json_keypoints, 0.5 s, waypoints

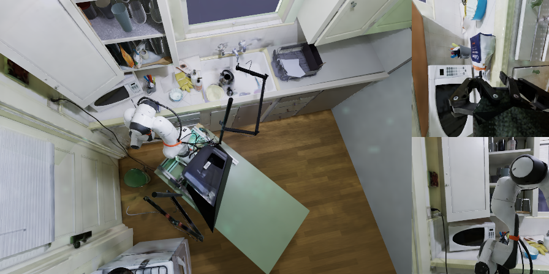R 452 -3 66, 57 -69 -46, -38 27 -88, 55. Camera -373 123 1689, 18 -21 -96, -76 -65 0
{"arm": {"points": [384.2, 79.3, 121.0, 466.9, -13.0, 99.5, 437.9, 7.2, 33.0]}}

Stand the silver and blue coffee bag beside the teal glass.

{"arm": {"points": [382.6, 83.5, 133.0, 476.2, 2.2, 111.9, 442.7, 15.6, 45.8]}}
